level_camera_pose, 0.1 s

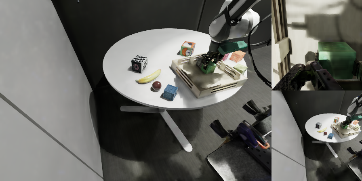R 405 493 650, 0 100 -1, -96 0 -27, 52. Camera 534, -5 71 70, 100 7 0
R601623413500600499404500473052

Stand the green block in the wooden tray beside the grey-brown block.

R601623412500600499404500473012
